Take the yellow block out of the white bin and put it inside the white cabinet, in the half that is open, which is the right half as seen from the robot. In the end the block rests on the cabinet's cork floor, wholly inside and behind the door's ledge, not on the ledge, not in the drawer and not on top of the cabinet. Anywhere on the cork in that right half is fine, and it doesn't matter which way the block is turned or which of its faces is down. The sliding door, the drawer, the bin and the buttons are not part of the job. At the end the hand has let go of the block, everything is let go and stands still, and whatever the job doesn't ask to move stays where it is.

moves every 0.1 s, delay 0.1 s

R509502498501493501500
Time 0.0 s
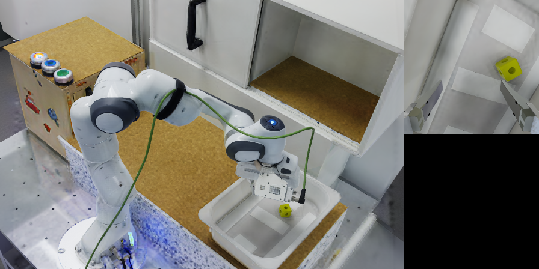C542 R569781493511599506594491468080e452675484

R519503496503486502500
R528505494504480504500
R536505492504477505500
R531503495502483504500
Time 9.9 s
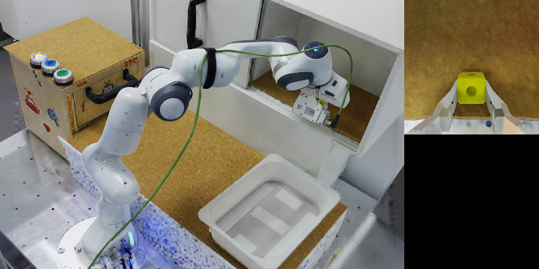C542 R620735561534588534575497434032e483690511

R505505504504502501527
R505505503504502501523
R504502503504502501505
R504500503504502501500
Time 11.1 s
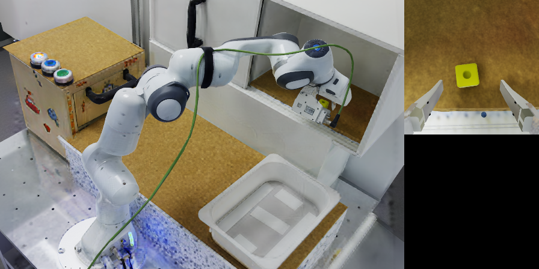C542 R618727557536585538573499432078e479687507

R425471477498499503500
R424474479498499503500
R440487484499499503500
R456498488499499503500
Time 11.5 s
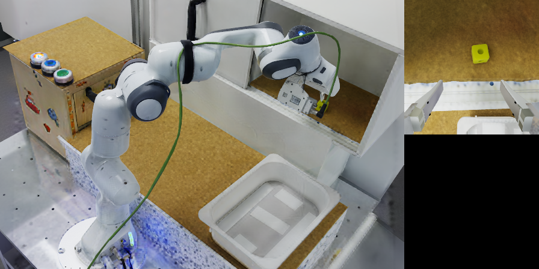C542 R604715552536586538573499432078e467680499

R471508491498498502500
R480513493497499502500
R484513495497499502500
R485510495497499501500
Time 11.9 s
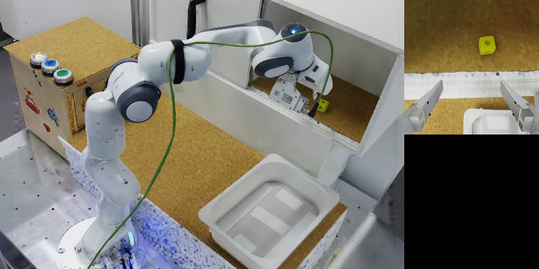C542 R598713550534586538573501432078e461677495

R486507496
R488504496
R493503496
R497502496
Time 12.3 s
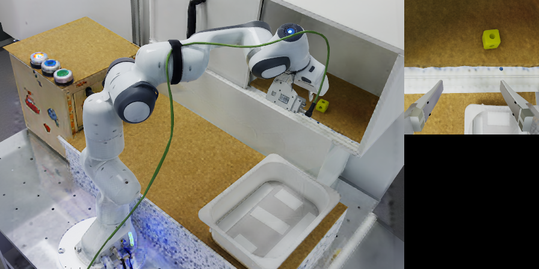C542 R595715550533587537574500433078e460677494

R501502498
R503501500
R504500502
R503500502
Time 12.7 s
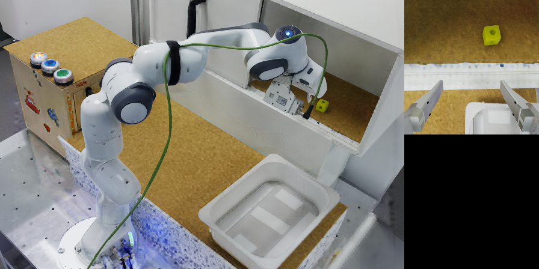C542 R594716549533587537574500433078e458677493

R504500501
R504500501
R504500500
R504500500
R504500500
R503500501
R503500501
R503500501
R503500501
R503499501
R502498500
R502498500
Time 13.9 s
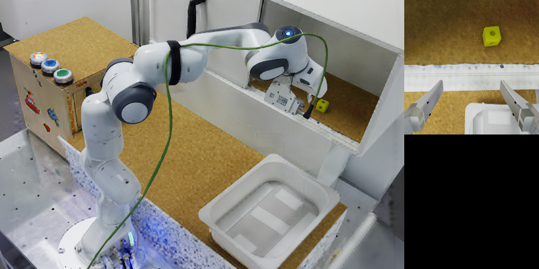C542 R594716549534587537574500433078e459677493

hold
hold
hold
hold
